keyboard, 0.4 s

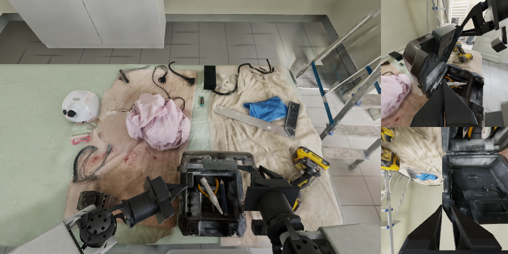R 167 456 114, 1 58 81, -100 0 1, 18. L -11 506 85, 83 34 44, 48 -1 -88, 0. Camera 678, 1 89 46, 100 -1 0

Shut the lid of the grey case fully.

R> r2 w1 x1
